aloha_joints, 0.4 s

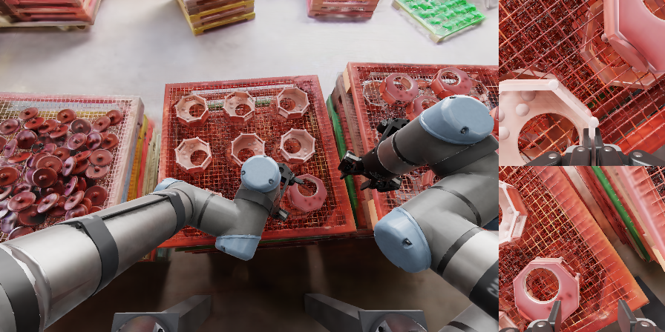R joints -61 -82 -133 -50 93 59, 393 -226 171, 5 8 -100, -50 -86 -9, 56. L joints -112 -109 -132 -29 83 10, 338 -10 33, -4 -13 -99, -53 -84 13, 6. Camera 184 54 762, 39 -1 -92, -1 -100 1
[-1.950, -1.899, -2.302, -0.507, 1.443, 0.173, 0.07, -1.062, -1.439, -2.328, -0.866, 1.619, 1.032, 0.64]

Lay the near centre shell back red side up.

[-1.915, -1.776, -2.270, -0.671, 1.398, 0.209, 0.00, -1.069, -1.416, -2.376, -0.739, 1.682, 1.032, 0.64]
